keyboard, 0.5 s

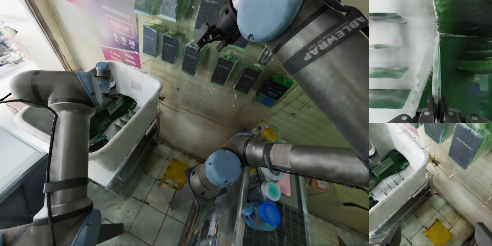R 129 227 515, -20 88 43, 92 2 40, 88. L -395 853 759, 0 100 -1, -92 0 40, 9. Camera 663, 15 80 59, 98 -19 0

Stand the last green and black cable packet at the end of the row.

L> d8 r23 x9
